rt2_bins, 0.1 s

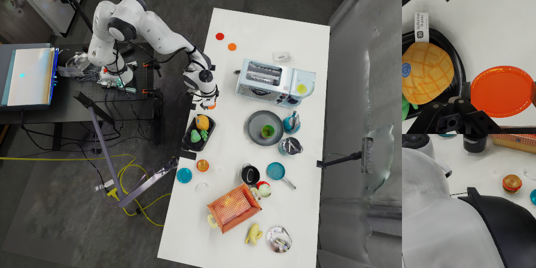R 584 -264 141, 10 -2 -99, 72 69 7, 66. Camera 503 -807 1438, 1 26 -96, 100 -4 0

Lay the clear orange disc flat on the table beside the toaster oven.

0 133 148 127 124 126 128 180
